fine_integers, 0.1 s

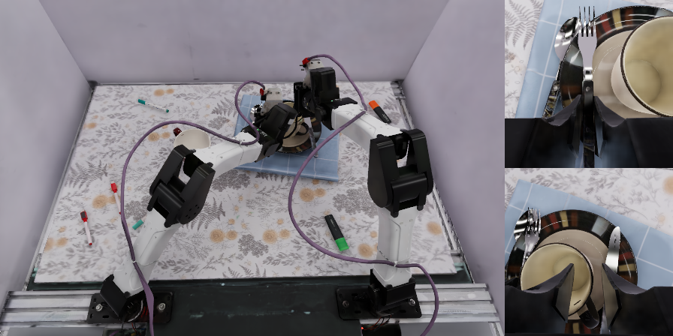R 564 -154 96, 78 19 -59, 19 -98 -7, 33. L 515 -47 52, 86 1 -51, 1 -100 -1, 13. Camera -101 15 831, 52 -2 -86, -2 -100 1
56438,-15424,9565,-26676,-2100,-13428,3302,51481,-4715,5225,-27151,-69,-15543,1347

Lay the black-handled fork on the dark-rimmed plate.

56424,-15495,9228,-26780,-1947,-13365,3292,51481,-4706,5225,-27161,-101,-15549,0
